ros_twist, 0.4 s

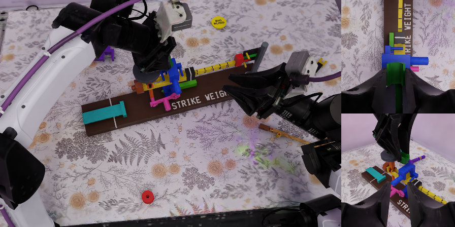R 265 -124 265, 56 81 17, 83 -56 0, 26. L 367 4 216, 16 -73 -66, -98 -20 -1, 24. Camera -47 19 813, 42 -2 -91, -7 -100 -1

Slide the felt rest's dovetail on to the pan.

right_twist: {linear: {x: 0.000, y: 0.000, z: 0.000}, angular: {x: 0.00, y: 0.00, z: 0.00}}
right_gripper: {position: 0.026}
left_twist: {linear: {x: -0.001, y: 0.000, z: 0.002}, angular: {x: 0.00, y: 0.00, z: 0.00}}
left_gripper: {position: 0.000}
